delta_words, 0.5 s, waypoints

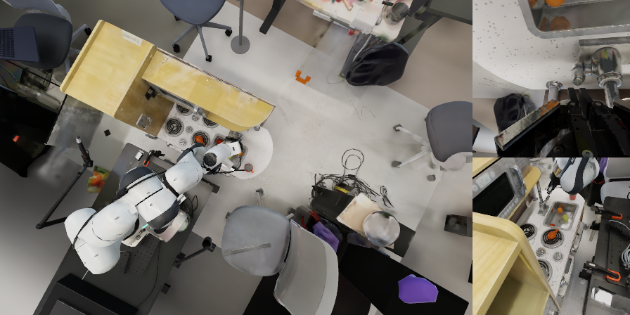R 17 1152 195, 40 83 38, -80 11 59, 10. Camera 1275, 0 100 8, 100 0 0

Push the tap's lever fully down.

R right 6 up 2 away 14 tipaway 1 cw 6 tipleft 3 close 1
